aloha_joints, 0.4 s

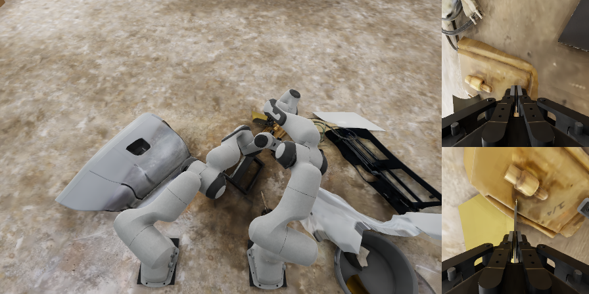R joints -24 61 23 -66 -4 129 45, 788 -329 61, 14 27 -95, -98 19 -9, 3. L joints -39 76 -3 -50 34 166 8, 680 -345 29, 57 -35 -75, -63 40 -67, 1. Camera -167 -16 1246, 54 -1 -84, 2 -100 2
[-0.688, 1.335, -0.047, -0.880, 0.590, 2.903, 0.145, 0.02, -0.410, 1.059, 0.401, -1.144, -0.063, 2.249, 0.785, 0.04]

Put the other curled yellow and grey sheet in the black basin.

[-0.687, 1.369, -0.051, -0.830, 0.586, 2.903, 0.147, 0.00, -0.410, 1.058, 0.401, -1.145, -0.062, 2.248, 0.786, 0.00]
